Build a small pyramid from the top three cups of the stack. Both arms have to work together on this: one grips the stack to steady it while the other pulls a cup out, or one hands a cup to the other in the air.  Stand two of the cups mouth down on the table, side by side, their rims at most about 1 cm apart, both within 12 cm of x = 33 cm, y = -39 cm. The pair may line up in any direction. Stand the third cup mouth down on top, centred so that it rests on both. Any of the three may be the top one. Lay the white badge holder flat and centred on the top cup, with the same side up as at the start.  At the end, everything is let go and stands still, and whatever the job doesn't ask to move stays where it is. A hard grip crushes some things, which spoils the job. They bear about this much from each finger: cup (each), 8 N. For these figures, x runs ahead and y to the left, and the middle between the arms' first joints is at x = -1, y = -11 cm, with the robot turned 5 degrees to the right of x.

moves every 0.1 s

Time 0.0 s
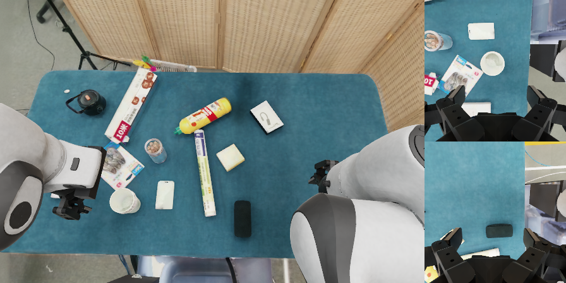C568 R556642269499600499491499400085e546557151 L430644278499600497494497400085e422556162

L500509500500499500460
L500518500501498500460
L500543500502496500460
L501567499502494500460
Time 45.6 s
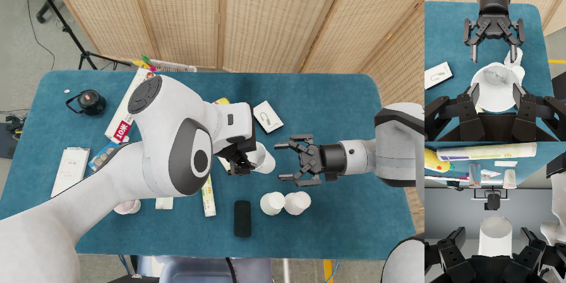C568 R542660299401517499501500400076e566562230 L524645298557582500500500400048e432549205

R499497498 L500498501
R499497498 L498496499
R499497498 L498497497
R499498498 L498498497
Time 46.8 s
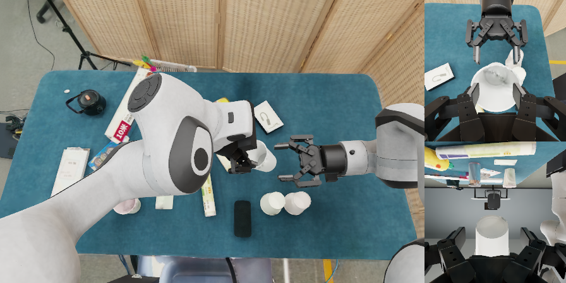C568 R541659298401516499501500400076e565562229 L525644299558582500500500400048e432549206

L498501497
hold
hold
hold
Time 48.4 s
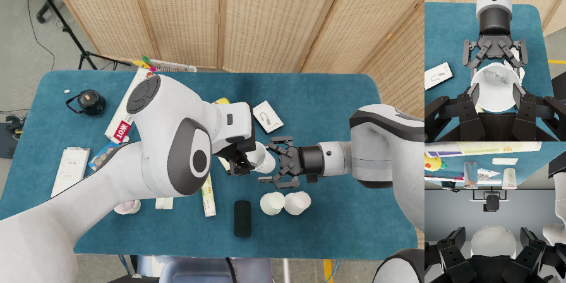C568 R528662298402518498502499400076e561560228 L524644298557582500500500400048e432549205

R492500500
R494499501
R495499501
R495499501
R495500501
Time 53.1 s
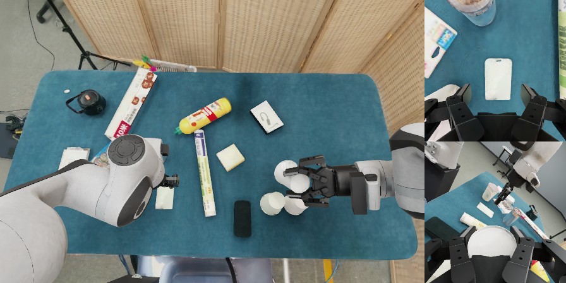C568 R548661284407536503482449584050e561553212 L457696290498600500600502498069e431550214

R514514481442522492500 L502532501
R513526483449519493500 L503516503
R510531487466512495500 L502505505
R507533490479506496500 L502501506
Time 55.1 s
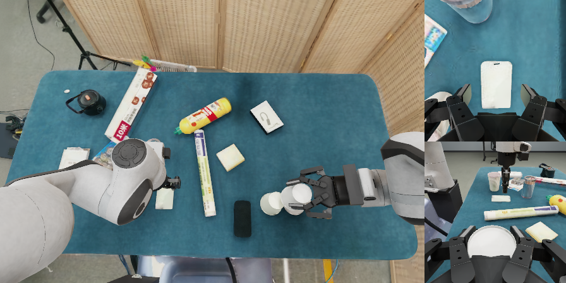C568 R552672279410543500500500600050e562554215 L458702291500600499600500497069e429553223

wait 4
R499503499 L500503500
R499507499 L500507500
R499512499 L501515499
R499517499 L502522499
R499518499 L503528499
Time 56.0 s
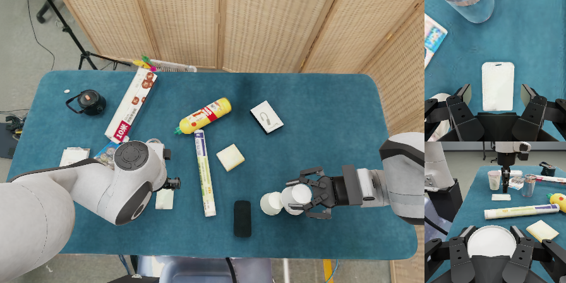C568 R552673279410543500500501600050e563555216 L457705290499600500600501497069e429554226

R499517499 L503531499
R499513500 L503528500
R499510502 L503523501
R499507503503500501500 L504516503
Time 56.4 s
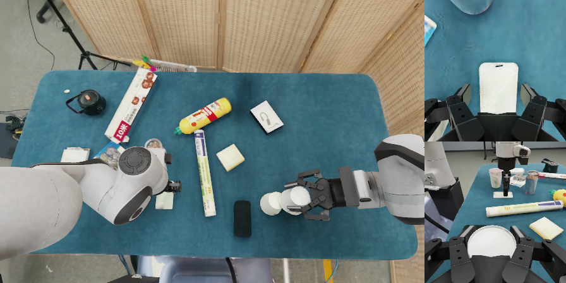C568 R552676278410543498500503600050e563556218 L457713290500600499600500497069e428557234

R500505503503500501500 L503510503
R500504504503500501500 L503506503
R500504504503500501500 L502504503
R500504504503500501500 L502503502
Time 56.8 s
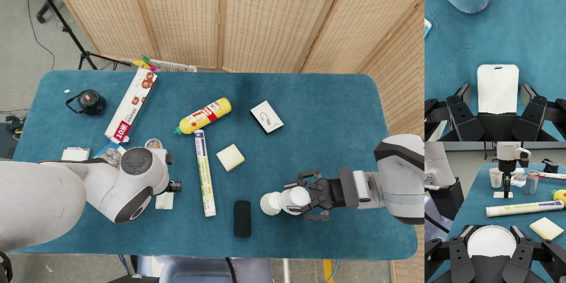C568 R551676278410543498499502600050e563556218 L458715290500600499600500497069e429558236

R500504504 L502502502
R500503504 L502502502
R500502505 L502502502
R500501504 L502502502
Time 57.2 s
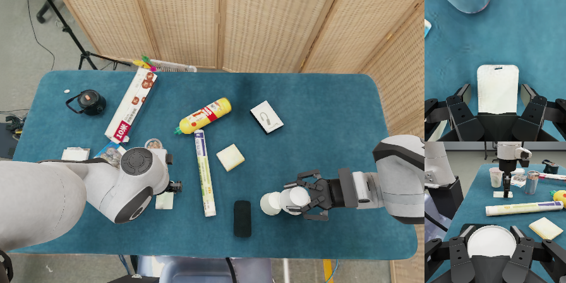C568 R552677278410543499499500600050e563556219 L458715290500600499600500497069e429558236

R500500503 L502502502
R499499502 L502501501
hold
hold
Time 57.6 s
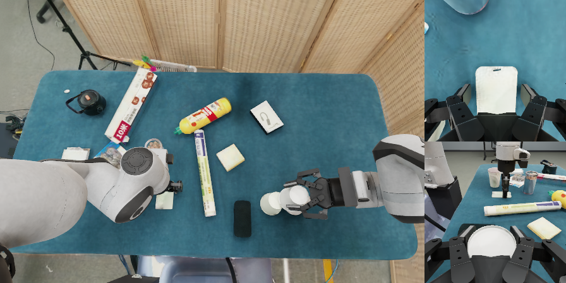C568 R552678279410543499499500600050e563557220 L458715290500600499600500497069e429559237

hold
hold
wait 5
R500499499500500500526 L500500500
R500499499500500500526 L500501500
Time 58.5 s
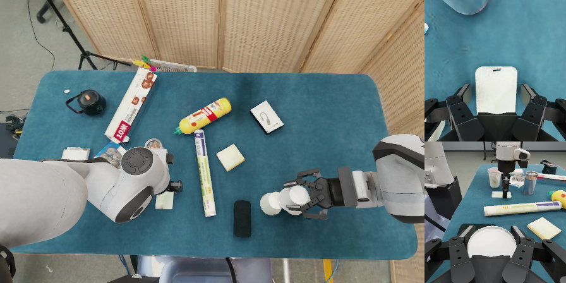C568 R552678279410543499499500600057e563557220 L458715290500600499600500497069e429559237

R505493499500500500524 L500501500500500500479
R511488499500500500513 L500501500500500500479
R527474499 L499493500500500500480
R543460498 L499486500500500500493
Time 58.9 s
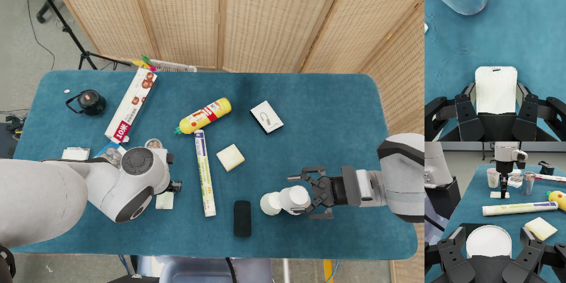C568 R554675280409542501500499600076e564557219 L459715290500600499600500497054e429558236

R562453496 L500463500500500500494
R576451495 L499441499500500501494
R579456494497499499500 L504420498
R577464493496499499500 L508408496501502503490
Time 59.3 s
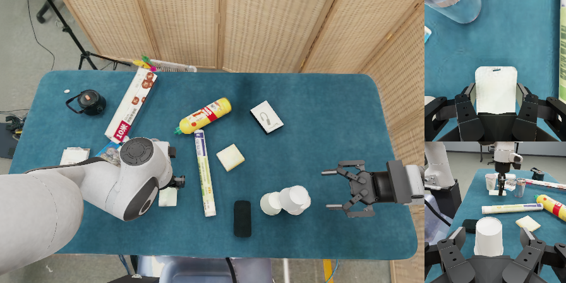C568 R572664281409542503502496600076e568556217 L463706292503600498600497499054e429555228

R560477493495498499500 L523410493502502503490
R545490494494497499500e511514523 L538417490502502502490
R525500495493496500500e506512524 L556434488
R512505494493495500500 L568449487
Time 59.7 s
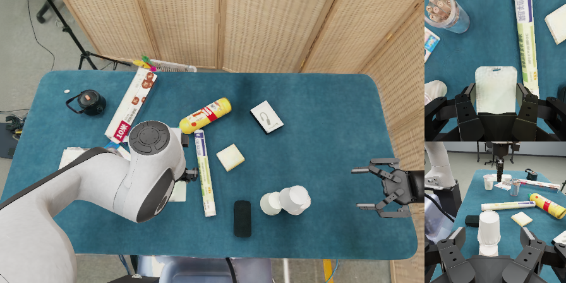C568 R588656280409542506504495600076e572558218 L473681292500600501600500498054e434549204

R504506495495495499500 L576462487
R502504494496495499500 L580470489497500499490
R502502493497496499500 L581473490496500499490
R504500492497496499500 L582476493496500499490
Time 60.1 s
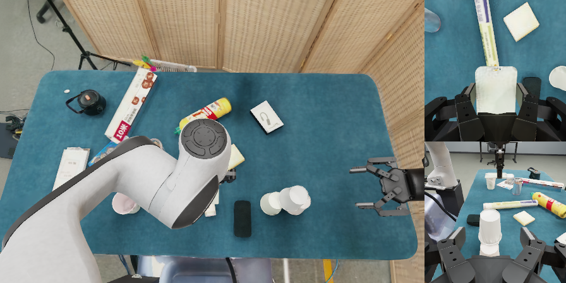C568 R588657280409542503502498600076e571559221 L500668288500600504600500497054e437549202

R504501493497497499500e496504509 L583480495496500500490
R503501495498498500500e496504510 L585484496495500500490
R501502498 L587490495495500500490
R500503499 L589495495494500499490
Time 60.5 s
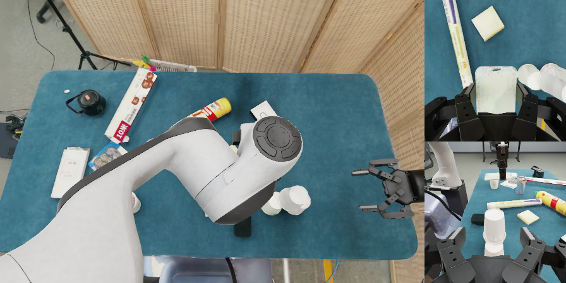C568 R589657279410543500500500600076e571560223 L525661286500600505600500498054e440552213

R499502500 L586503494494500499490
L582508494494500500490
L564510495494501500490
L547510497495501501490
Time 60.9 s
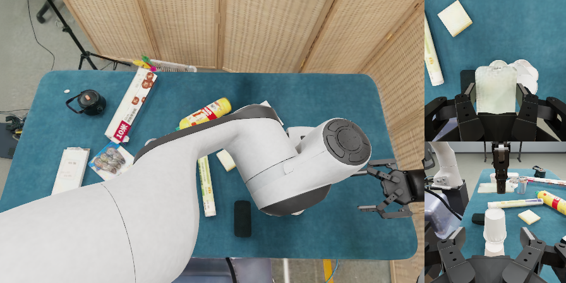C568 R589658279409542499499500600076e570560224 L548662283501600503600499498054e446558229

Re496500503 L525507500496501501490
Re495501504 L510503502497500502490
L501499502
R498501503 L498496501
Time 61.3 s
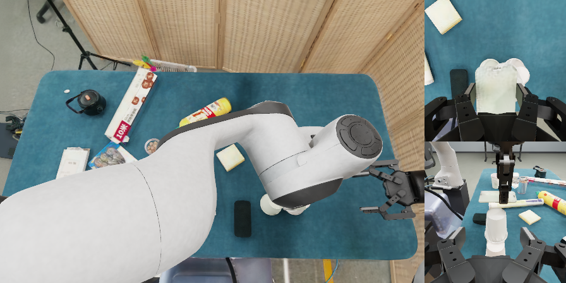C568 R589657278410543499499500600076e569560224 L553664284502600500600498499054e449562235

R498502504 L498496499
R499502503 L499497498
R500501503 L499498498
R500500502 L500499498
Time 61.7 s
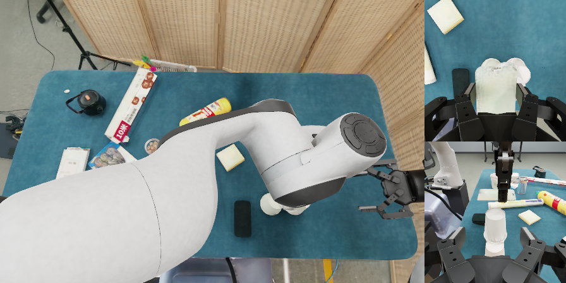C568 R589658279409542499499500600076e569561225 L553663283500600499600500498054e450562234

hold
hold
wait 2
L504502500
L508504499
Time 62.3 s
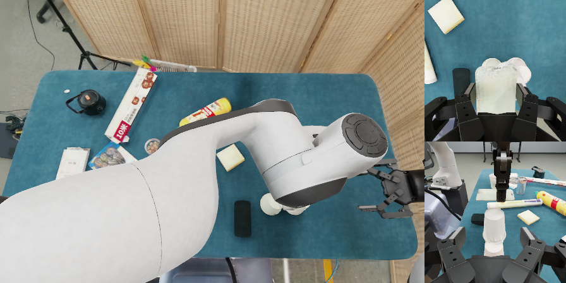C568 R589657279409542500500500600076e569561225 L553663283500600500600500498054e450562235

L517510498
L526516496
L523520497
L517522498
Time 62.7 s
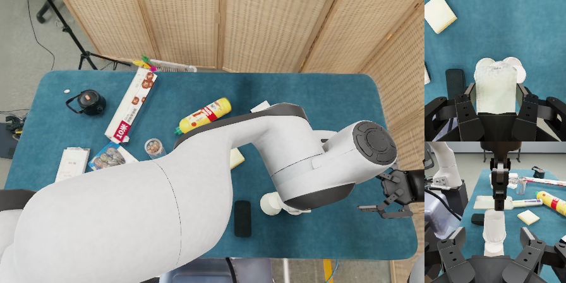C568 R589657279409542500500500600076e569561225 L558667282499600500600501497054e453565237

L509518500
L504512502
L503506503
L504502503
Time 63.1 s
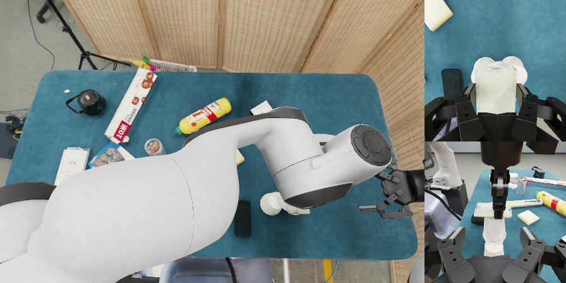C568 R589657279409542500500500600076e569561225 L558671282498600498600502497054e455568239

L505500502
L505499501
L505499501
L505500501
L504500500
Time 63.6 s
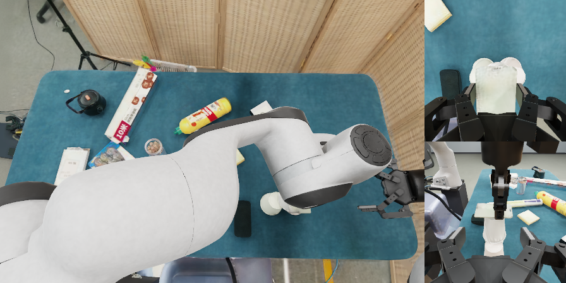C568 R589657279409542500500500600076e569561225 L559671282499600499600501497054e455568239

hold
hold
hold
hold
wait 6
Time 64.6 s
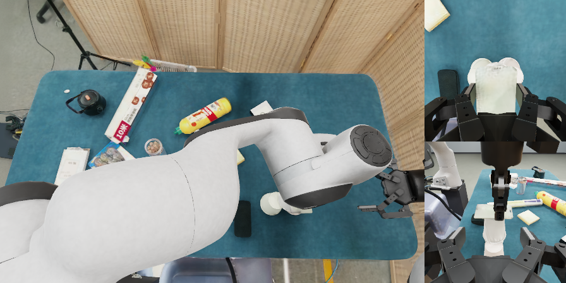C568 R589657279409542500500500600076e569561225 L560671282500600499600500498054e455568240

L498500500500500500522
L499500500500500500522
L499500500500500500522
L499499500500500500513
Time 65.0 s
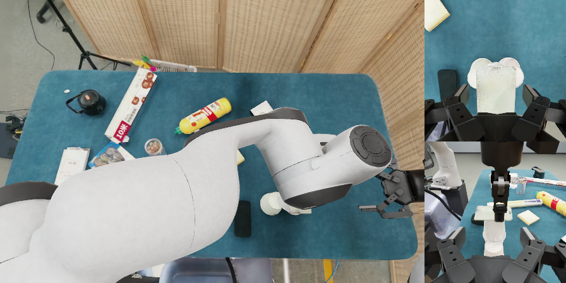C568 R589657279409542500500500600076e569561225 L560671282500600499600500498075e455568240

hold
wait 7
L499490500
L499481500
L491457499
